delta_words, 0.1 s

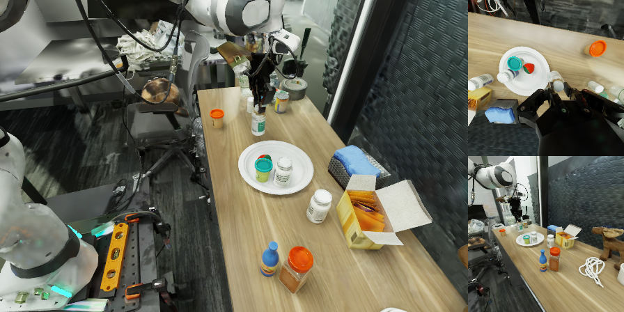R 74 402 626, 2 100 -1, -33 2 94, 26. Camera 549, 0 69 72, 100 0 0

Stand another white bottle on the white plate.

R right 19 up 17 near 28 cw 3 tipleft 1 close 26
